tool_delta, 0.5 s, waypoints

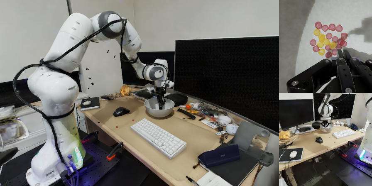R 137 459 936, 0 100 -1, -16 1 99, 7. Camera 503, -1 34 94, 100 4 0

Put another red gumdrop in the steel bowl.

R496507502500499500493
